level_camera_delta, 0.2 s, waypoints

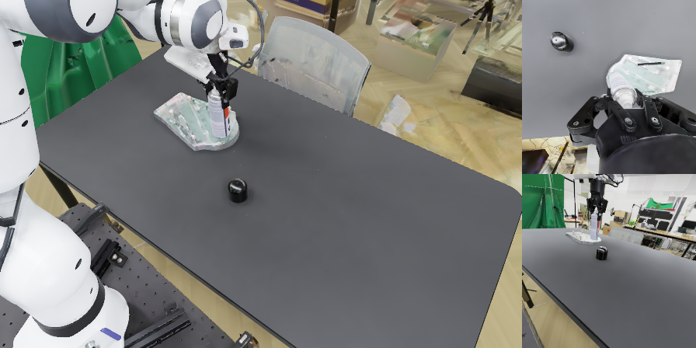R -119 675 812, 0 100 -1, -75 0 66, 54. Camera 828, 0 77 63, 100 0 0

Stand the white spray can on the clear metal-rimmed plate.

R495503512501499499460
